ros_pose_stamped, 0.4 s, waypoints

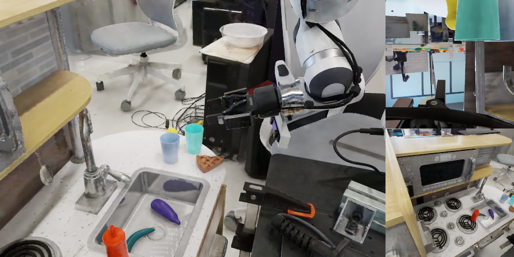R 519 -431 113, 93 26 -26, -27 96 0, 69. Camera 317 273 533, 28 -80 -54, -94 -33 0
pose: {position: {x: 0.5186, y: -0.4306, z: 0.1129}, orientation: {x: -0.107, y: 0.787, z: 0.084, w: 0.601}}
gripper: {position: 0.0687}

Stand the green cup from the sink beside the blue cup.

pose: {position: {x: 0.5174, y: -0.4287, z: 0.1131}, orientation: {x: -0.114, y: 0.788, z: 0.087, w: 0.599}}
gripper: {position: 0.0684}
